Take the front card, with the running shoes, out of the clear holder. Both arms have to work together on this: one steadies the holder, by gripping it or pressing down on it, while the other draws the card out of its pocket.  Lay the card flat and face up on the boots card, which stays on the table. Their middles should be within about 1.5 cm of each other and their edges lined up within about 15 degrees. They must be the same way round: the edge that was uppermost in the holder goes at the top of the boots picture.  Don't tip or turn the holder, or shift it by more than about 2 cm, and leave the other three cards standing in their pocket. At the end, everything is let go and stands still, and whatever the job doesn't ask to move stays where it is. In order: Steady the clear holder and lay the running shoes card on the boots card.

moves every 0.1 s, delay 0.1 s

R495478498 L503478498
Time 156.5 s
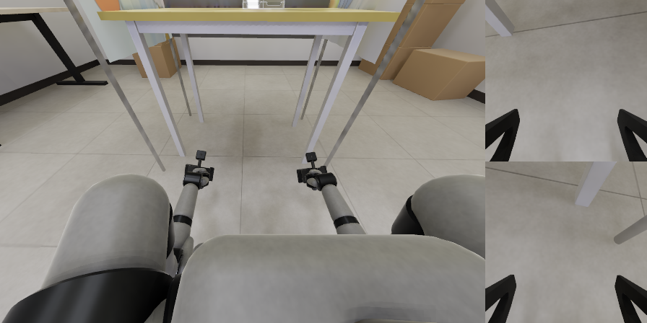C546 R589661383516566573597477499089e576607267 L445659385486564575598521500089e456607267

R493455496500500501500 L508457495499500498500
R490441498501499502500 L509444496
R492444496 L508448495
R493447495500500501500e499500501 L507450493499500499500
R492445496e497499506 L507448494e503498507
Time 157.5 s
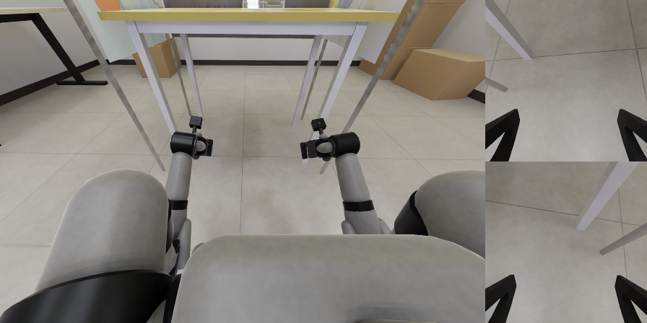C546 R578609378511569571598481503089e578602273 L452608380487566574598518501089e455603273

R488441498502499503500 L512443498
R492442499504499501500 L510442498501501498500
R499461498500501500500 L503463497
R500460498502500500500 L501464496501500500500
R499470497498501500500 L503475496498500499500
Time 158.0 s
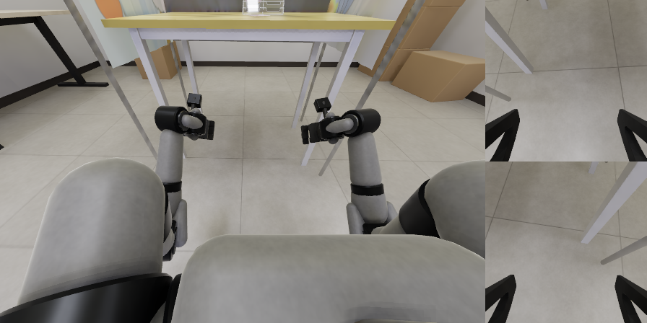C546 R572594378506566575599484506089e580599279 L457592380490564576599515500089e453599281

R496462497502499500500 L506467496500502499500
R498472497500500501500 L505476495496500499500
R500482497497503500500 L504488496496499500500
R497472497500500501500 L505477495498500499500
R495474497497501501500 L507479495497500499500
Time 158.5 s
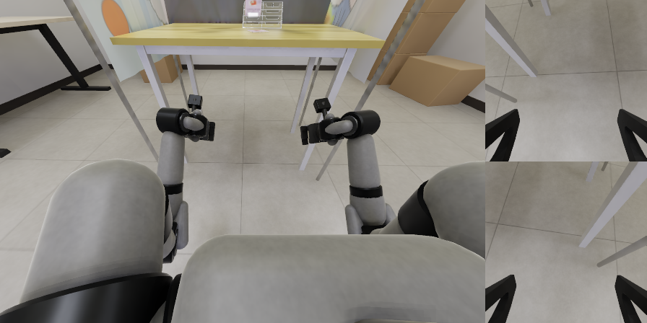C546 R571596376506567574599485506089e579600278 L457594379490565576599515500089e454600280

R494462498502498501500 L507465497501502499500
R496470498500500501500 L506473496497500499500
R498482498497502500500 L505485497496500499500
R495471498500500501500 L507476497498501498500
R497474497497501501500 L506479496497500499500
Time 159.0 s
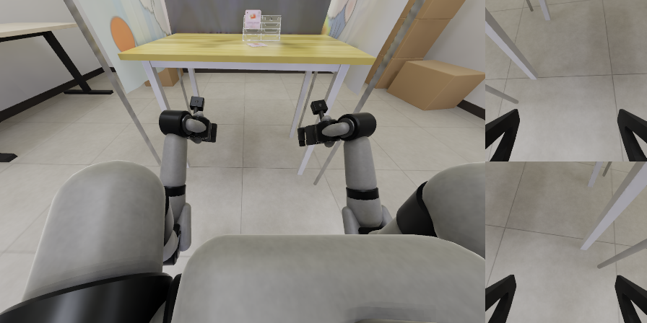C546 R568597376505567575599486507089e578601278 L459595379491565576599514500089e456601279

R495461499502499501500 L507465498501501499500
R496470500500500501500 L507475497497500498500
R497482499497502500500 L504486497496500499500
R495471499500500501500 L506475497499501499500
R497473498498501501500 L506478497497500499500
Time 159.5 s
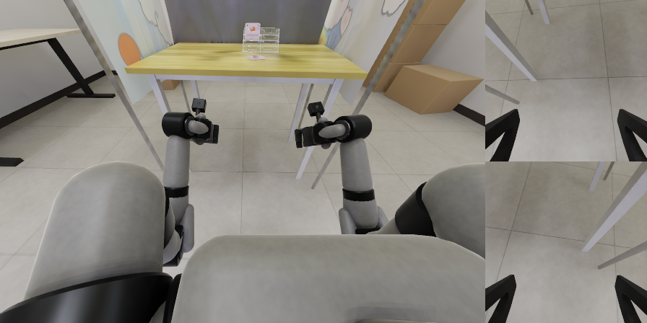C546 R566598376504567574599487507089e576602277 L461596378491565575599513500089e457602279

R495462500502498502500 L508464499501501498500
R495469499498500501500 L507473498498500498500
R493461501502498502500 L507465500501502499500
R494470500500499502500 L507473498497500499500
R497483499496502501500 L505486497496500499500
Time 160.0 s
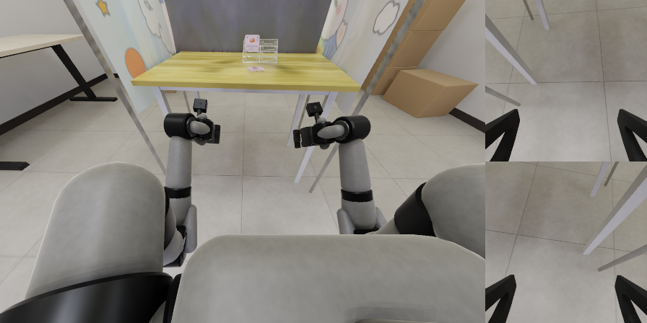C546 R564597376501566575599488508089e575602277 L463595379492564576599511500089e459602279

R494470500500499502500 L507473499498501498500
R495473499498501501500 L505478498497500499500
R494462501501499501500 L507465500500501499500
R495470500497500501500 L507472498497500499500
R495462501501499501500 L507465499501501498500
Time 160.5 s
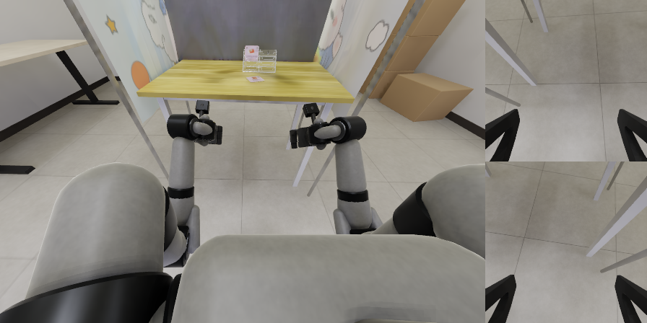C546 R561598376499567574599491510089e573603277 L464597379494565575600509500089e461603279

R496470500500500501500 L507472498497500498500
R497481499497501500500 L505484498496500499500
R495469500500500501500 L506473499498501499500
R497473499498501501500 L505477498497500499500
R495462501501499502500 L507465499501501499500
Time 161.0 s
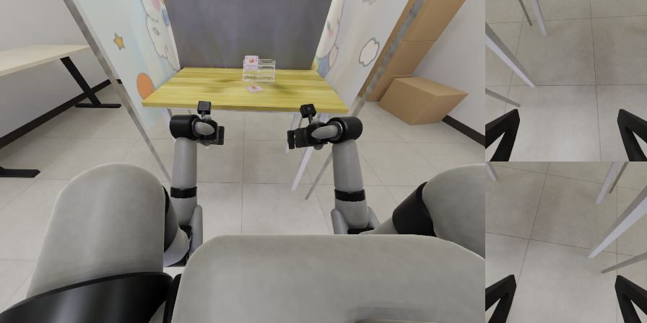C546 R558599376497568574599492511089e572603278 L466598379495566575600508500089e463603279

R496470500498501501500 L507472498498500499500
R495462501501499501500 L507465499501501498500
R496470500500500501500 L507473498496500498500
R499482499497502500500 L505486497496500499500
R495470500500500501500 L507474498498501499500
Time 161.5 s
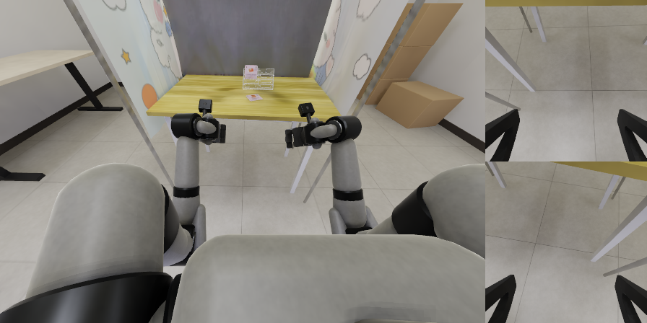C546 R555599376495568574599494512089e570603278 L468598379496566575600506500089e465603280

R496474499498501501500 L505478498497500499500
R494462501501499502500 L507465500500501498500
R495469500498500501500 L507473498497500499500
R495462501501499501500 L507465500501501499500
R495469499498501500500 L507471498497500499500
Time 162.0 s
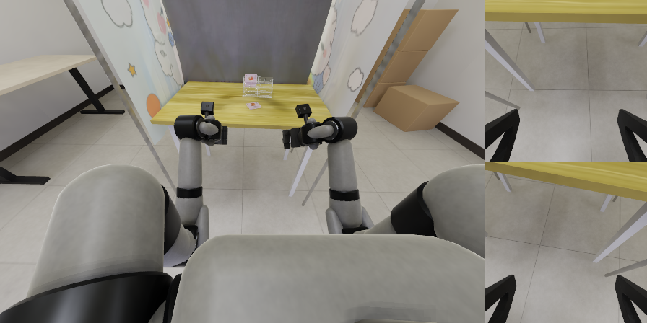C546 R553599376493568573599496513089e569603278 L470599379496566575600505500089e466604280

R494461501502499501500 L507464500501501498500
R495470500499500501500 L507472499499501498500
R499482499496501500500 L505484498495500499500
R495470500499500501500 L507472499498501499500
R497472500498501501500 L506476498497500499500
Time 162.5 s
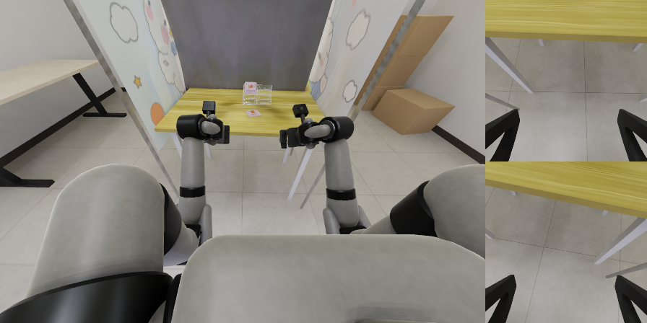C546 R550600376491569572599497515089e567603279 L472600380498567574600503500089e468603280

R495460501502499502500 L507464499501501499500
R496469500498501500500 L507473497497500499500
R494462501501499501500 L508465499500501499500
R495469499498500501500 L507473497496500499500
R495462501501499502500 L507465499500501498500
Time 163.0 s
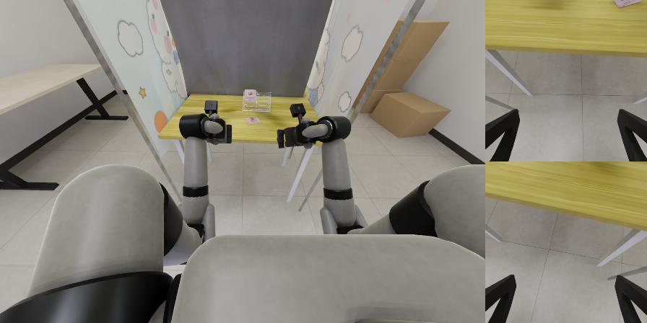C546 R547599377489568573599499516089e566604279 L474598380498566575600502500089e470604280

R496470500499500501500 L506473498498501499500
R498482499496502500500 L503485497495500500500
R500491499497502499500 L503493497495500500500
R502495499 L502499497497500499500
R502498499 L502502497
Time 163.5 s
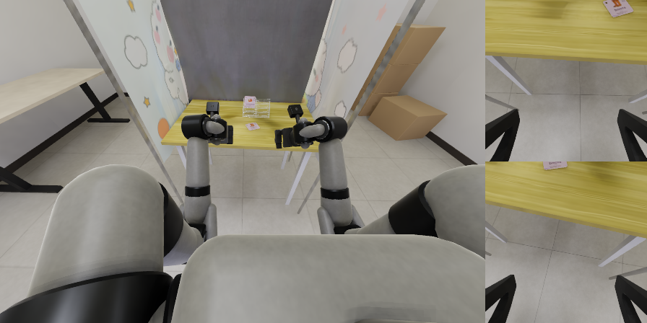C546 R545601377488569572599500516089e564604279 L475600380499567574600501500089e471604280

R503500499 L502504497
R502501499 L501502498
R502501500
R502499500
hold
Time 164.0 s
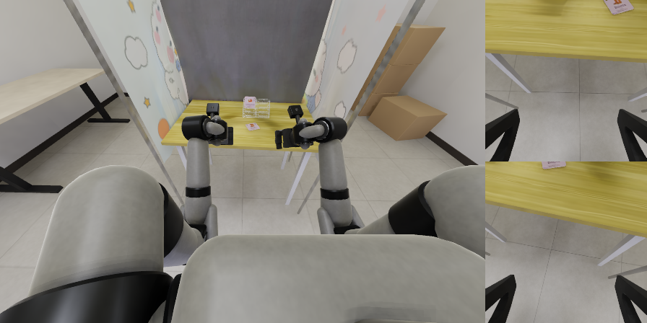C546 R546601377489569572599500516089e564604280 L475601380499568573600501500089e471604281

hold
B505499500
B510499499
B515499498
B518498498
B519498497
B519497497
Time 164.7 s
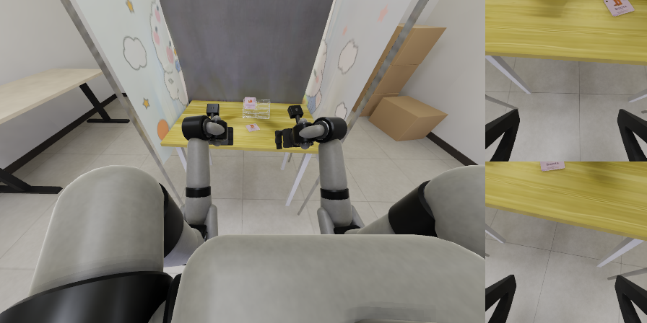C546 R546601377489569572599499515089e564604279 L475601380499568573600501500089e472604280

B519497497
B519497497
B519498497
B519498497
B519498497
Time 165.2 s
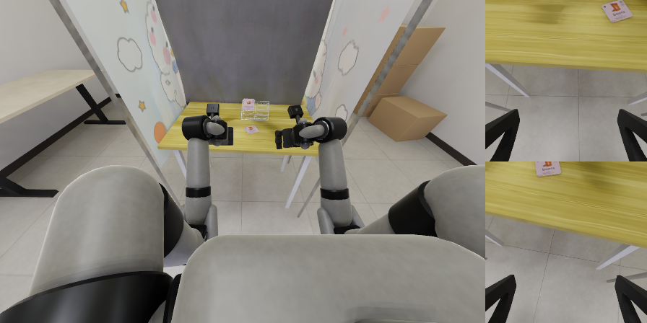C546 R546601377489569572599499515089e564604279 L475601380499568573600501500089e472604280

B519497497
B519497497
B519497497
B519498497
B518498497
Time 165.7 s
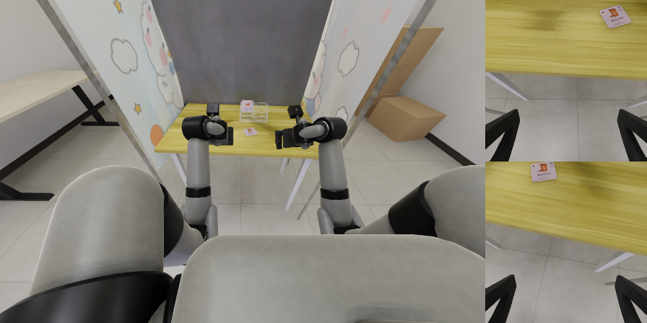C546 R546601377489569572599499515089e564604279 L475601380499568573600501500089e472604280

B518498497
B518497497
B519497497
B519497497
B519497497
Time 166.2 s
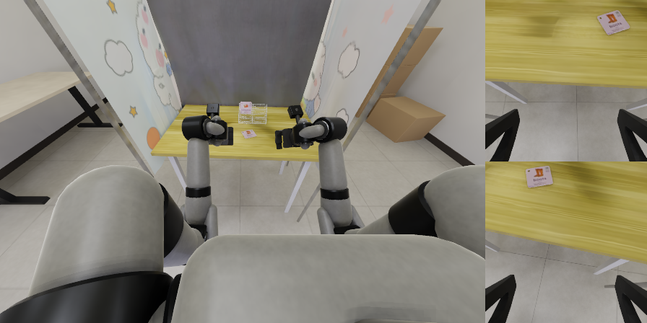C546 R546601377489569572599499515089e564604279 L475601380499568573600501500089e471604280

B519498497
B519498497
B519498497
B519497497
B519497497
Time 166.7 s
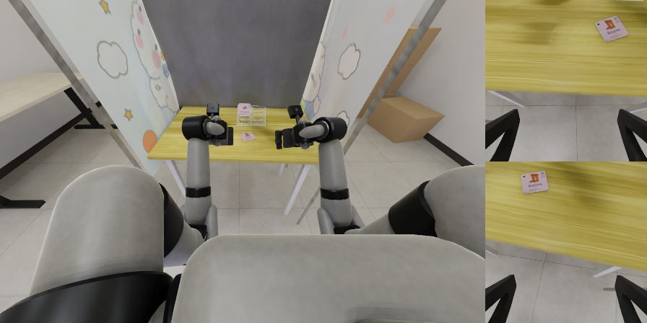C546 R546601377489569572599499515089e564604279 L475601380499568573600501500089e472604280

B519497497
B519497497
B519498497
B519498497
B519498497
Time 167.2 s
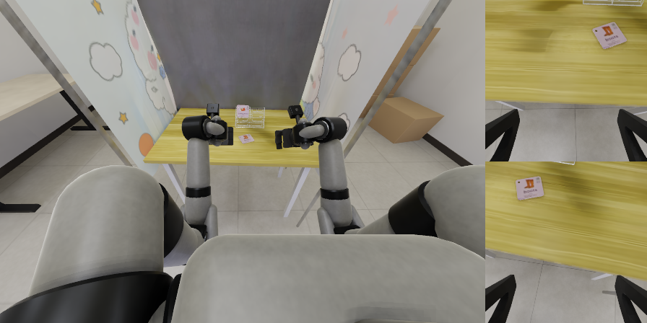C546 R546601377489569572599499515089e564604279 L475601380499568573600501500089e472604280

B519497497
B519497497
B519497497
B519497497
B519498497
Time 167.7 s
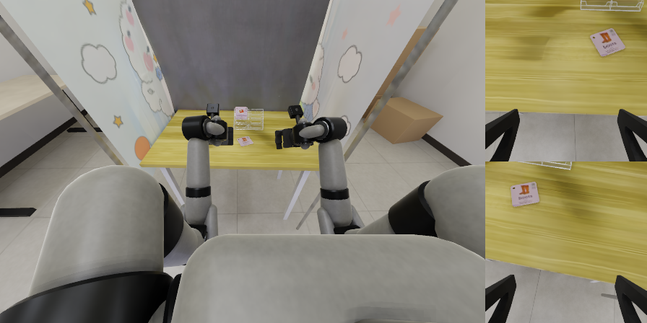C546 R546601377489569572599499515089e564604279 L475601380499568573600501500089e472604280

B519498497
B519498497
B519497497
B519497497
B518497497
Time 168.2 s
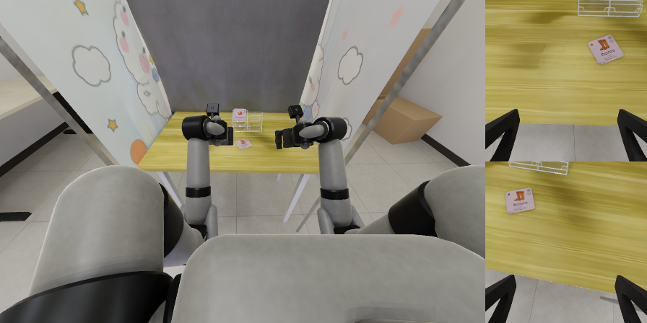C546 R546601377489569572599499515089e564604279 L475601380499568573600501500089e471604280

B518498497
B518498497
B519498497
B519497497
B519497497
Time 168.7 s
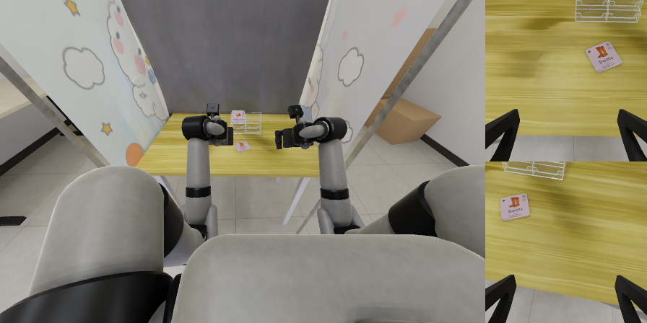C546 R546601377489569572599499515089e564604279 L475601380499568573600501500089e472604280

B519497497
B519497496
B519498496
B519498497
B519498497
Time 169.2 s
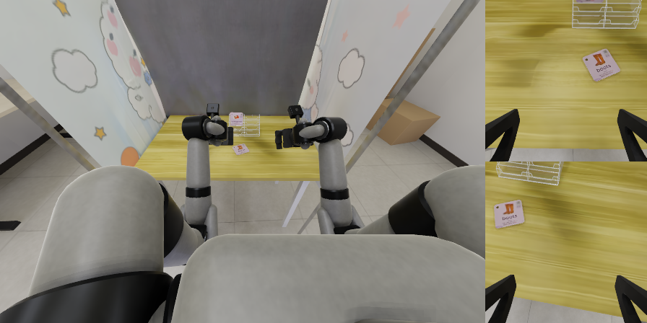C546 R546601377489569572599499515089e564604279 L475601380499568573600501500089e472604280

B519497497
B519497497
B519497497
B519498497
B519498497
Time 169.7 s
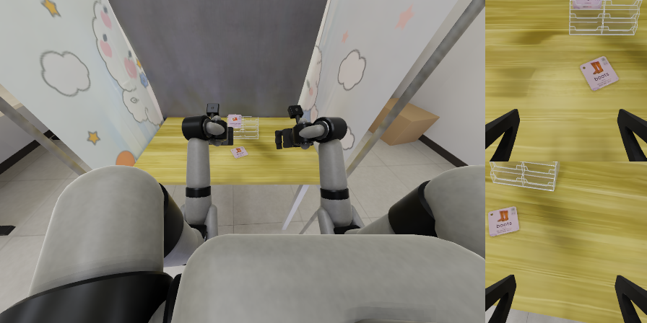C546 R546601377489569572599499515089e564604279 L475601380499568573600501500089e472604280

B519498497
B519497497
B519497497
B519497497
B519498497
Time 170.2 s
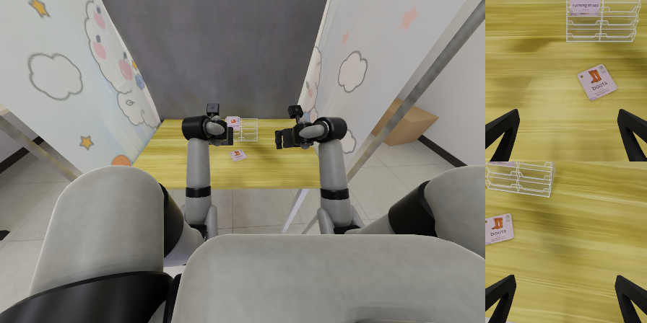C546 R546601377489569572599499515089e564604279 L475601380499568573600501500089e471604280

B519498497
B519498497
B519497497
B519497497
B519497497
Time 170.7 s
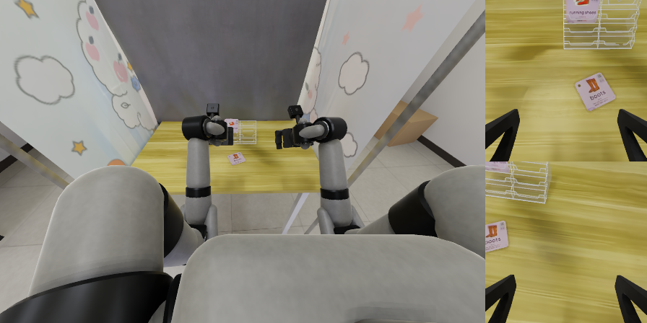C546 R546601377489569572599499515089e564604279 L475601380499568573600501500089e471604280

B519498497
B519498497
B519498497
B519497497
B519497497
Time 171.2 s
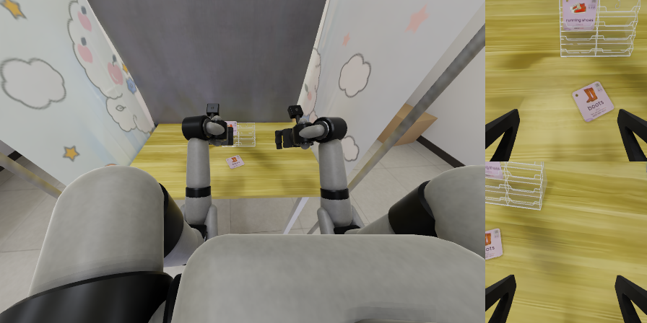C546 R546601377489569572599499515089e564604279 L475601380499568573600501500089e472604280

B519497497
B519498497
B519498497
B519498497
B519497497
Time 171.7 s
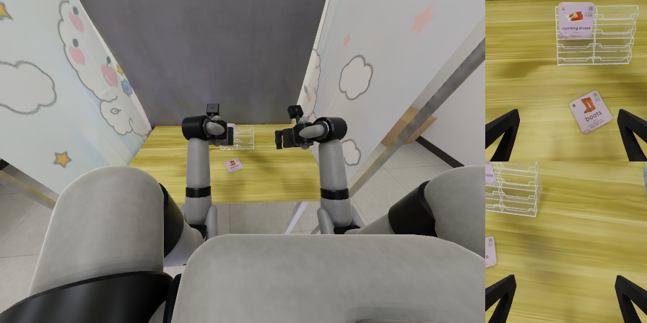C546 R546601377489569572599499515089e564604279 L475601380499568573600501500089e472604280

B518497496
B518497497
B518498497
B519498497
B519498497
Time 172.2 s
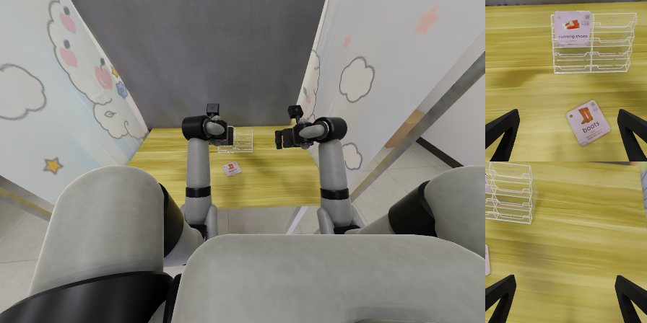C546 R546601377489569572599499515089e564604279 L475601380499568573600501500089e472604280

B519497497
B519497497
B519497497
B519498497
B519498497
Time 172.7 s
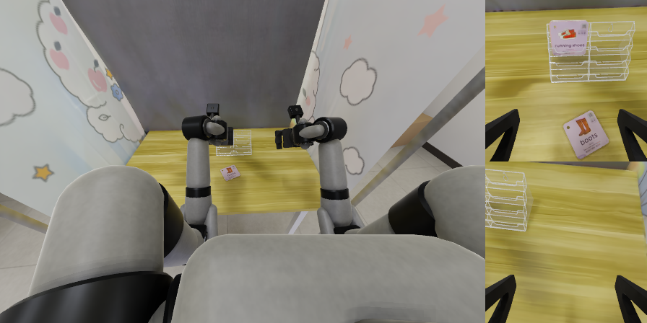C546 R546601377489569572599499515089e564604279 L475601380499568573600501500089e472604280

B519498497
B519498497
B519497497
B519497497
B519497496
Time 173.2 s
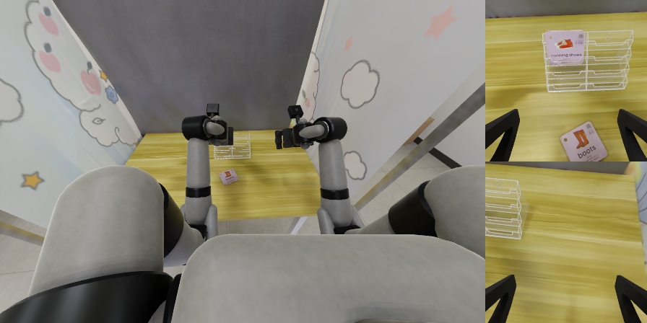C546 R546601377489569572599499515089e564604279 L475601380499568573600501500089e471604280

B519498496
B519498497
B519498497
B519497497
B519497497
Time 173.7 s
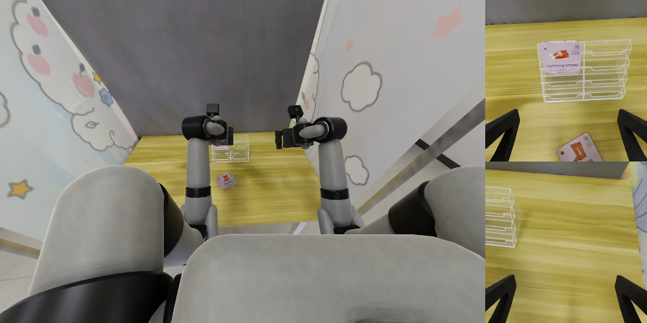C546 R546601377489569572599499515089e564604279 L475601380499568573600501500089e471604280

B514498498
B509499499
hold
hold
hold
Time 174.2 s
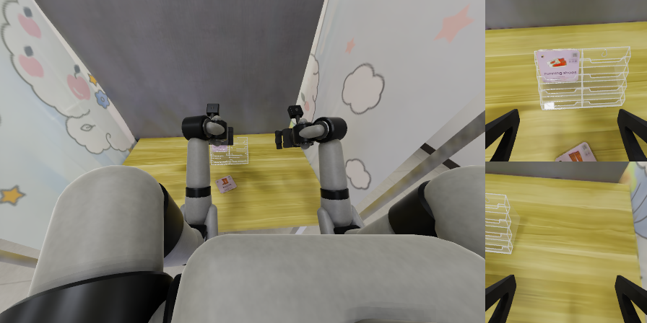C546 R546601377489569572599499515089e564604279 L475601380499568573600501500089e471604280

hold
R487505506500496501484 L499503506502500500500
R474511512501493501484 L498508512504499500500
R471512512501492501493 L498509512505499500500
R473510512501492500485 L496512511504500501500
R472510514501491500484e497495506 L496513512505500501500e503503493
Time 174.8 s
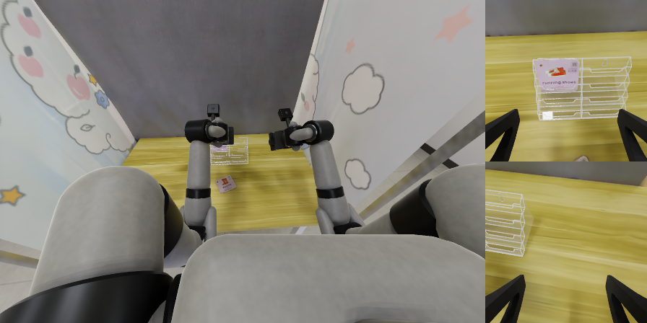C546 R536606381482568571597501524066e565602281 L475604385499563577600499501089e471605279

R473510512501492500492e493496505 L497511511504499501500e509503494
R472509512502492502485 L500512509504499499500
R468509514502491501484 L501509512505500499500
R473509513501492500492 L498510510504500500500
R474509513502492500485 L497510509504500500500e510503495
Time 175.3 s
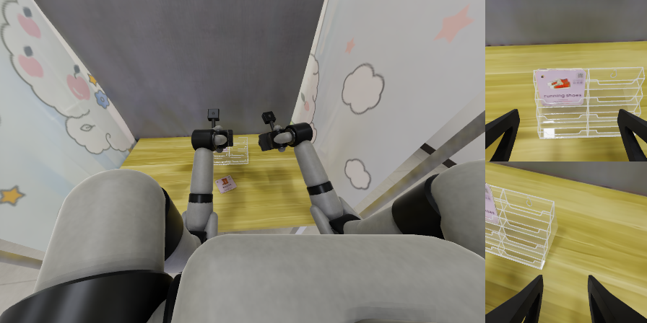C546 R523613387472567569593501536040e564600284 L474609390498558582600500503089e471606277

R471509514502491501485e493492509 L498510509504500500500e514503494
R472510511501492501492e491493509 L501512507503500499500
R472510512502492501485 L500511509504499499500
R468511513502490501485 L498511511505499500500
R476509510501492501493 L498510508504499500500
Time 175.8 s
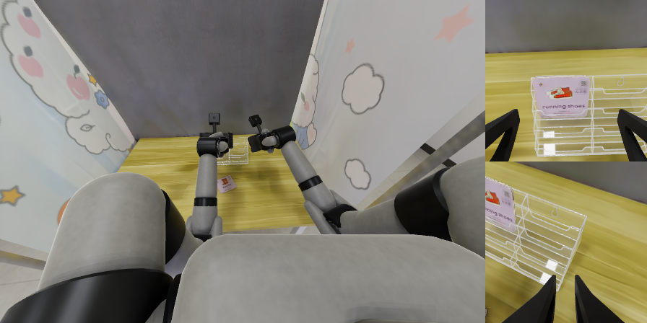C546 R508621394462565565587501550008e562596289 L473615396497551586600501503089e475607275

R480507509501493501492 L497509506503499500500
R481508509502492501492 L498508505504500499500e510501496
R482509507502492501500 L498508504503500499500e511501496
R488506505501495500500 L499508502
R492506504501496500500 L499505502502499500500
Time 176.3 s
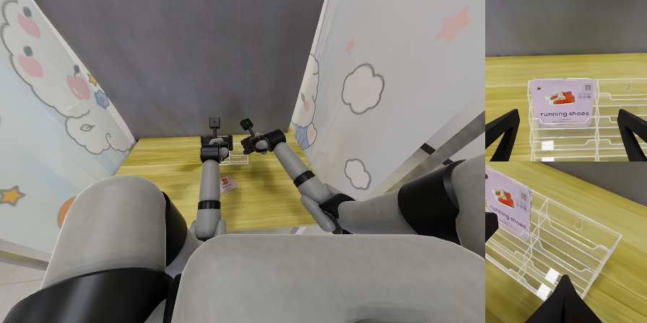C546 R502627398455564562581501558000e560592293 L473619398497547588600500504089e477608274

R492505502501495501500 L498503502
R494507501501495500500 L498506500
R496506501501496500500 L498505500501500500500
R496505501501496500500 L498503500
R497505501500496500500 L498504499501499500500
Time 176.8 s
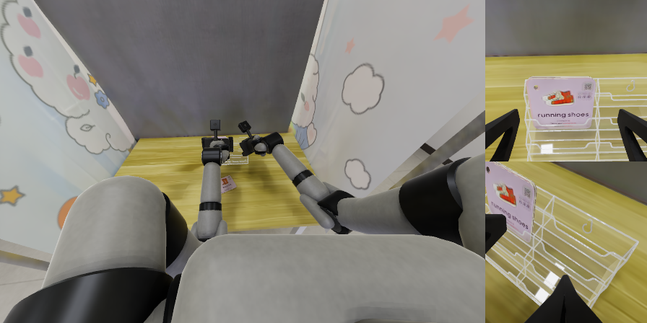C546 R499630399450562560578501563000e560591294 L473621399496545589600500504089e478608273

R497506500500496500500 L498504500
R497503500501497500500 L498504500501500500500
R498501500 L498501500
R498500499 L497500499e506500498
L498501499e506500498
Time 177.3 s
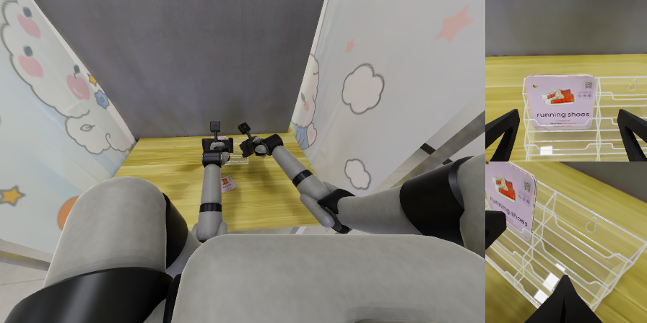C546 R499632400449562559576501565000e560591295 L472622399496544590600501504089e478608272

R498499499
R498499499 L499498500
L498498500
hold
hold
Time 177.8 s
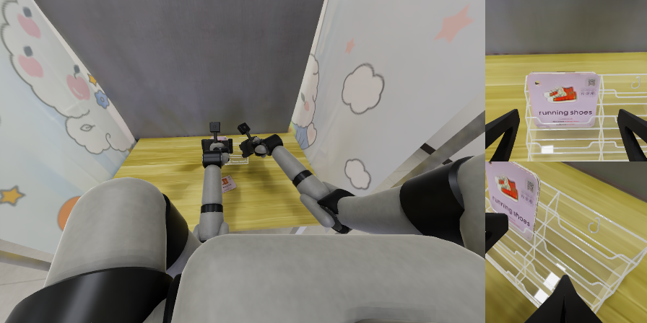C546 R498632399448562559576501565000e560591295 L472623399496544590600500504089e479609272

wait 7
R500498500
hold
hold
hold
hold
hold
R500507499 L499500503
R499515499 L499501506
R499514498 L499501506
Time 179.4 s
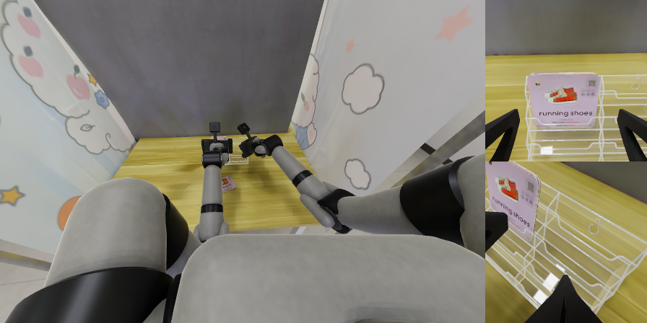C546 R498634400449562560575500566000e560591295 L472624399496544590600500504089e480608272

R498511498 L500500508
R497509499 L499497510
R498508499 L500498507
R500508499 L500498507
R499507499 L500499508
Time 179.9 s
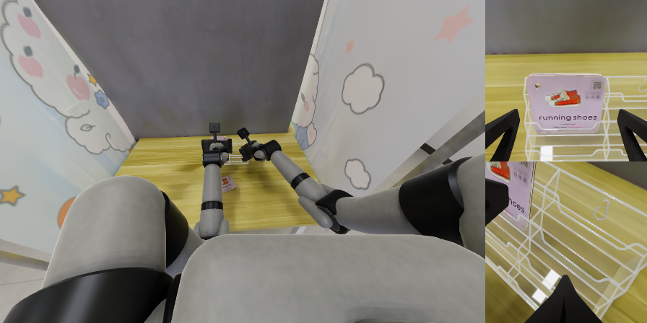C546 R498639399448562559575500566000e559591295 L471625402496544590600500504089e480607275

R499507499 L499499508499500500500
R500506500 L500498508
R500506500 L499499508
R500505499 L500500507
R501505499 L500498505
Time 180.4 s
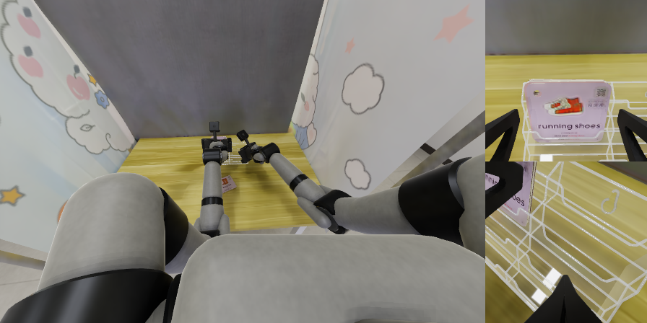C546 R497641399448561559575499566000e558591295 L470627405496545589600500505089e480606277

R501505498 L501496503
R501505498 L500496502
R502504498 L500497502
R502505498 L500497502
R502504498 L500497502
R502504498 L500498501
R502504498
